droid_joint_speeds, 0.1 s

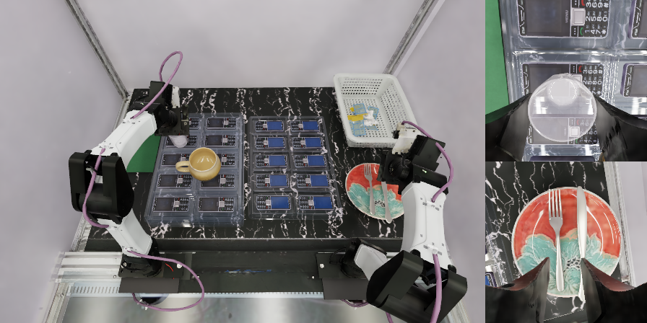R joints -27 61 47 -34 -5 -17, 252 -427 151, 64 -22 -74, -19 -97 12, 32. L joints -7 102 82 -36 -4 -7, 430 258 133, 57 -1 -82, 1 -100 2, 63. Camera -122 9 856, 51 2 -86, 1 -100 -2

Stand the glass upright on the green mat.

[0.00, 0.00, 0.00, 0.00, 0.00, 0.00, 0.61, 0.00, 0.00, 0.00, 0.02, -0.01, 0.00, 0.45]
